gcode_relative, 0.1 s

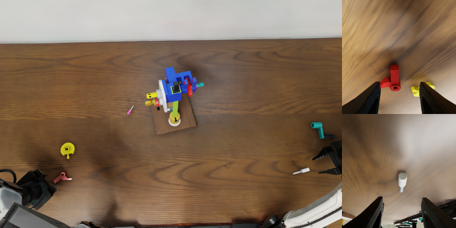R 209 -461 54, -12 48 -87, -97 -24 0, 42. L 178 437 44, 39 -9 -92, 72 65 24, 42. Camera 50 42 932, 38 -1 -93, -3 -100 0

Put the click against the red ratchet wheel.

T1 G91 G1 X0.0 Y0.0 Z0.0 A0.0 B0.0 C0.0 S41.8
T2 G91 G1 X1.1 Y-0.1 Z-2.2 A0.0 B0.0 C0.0 S41.4
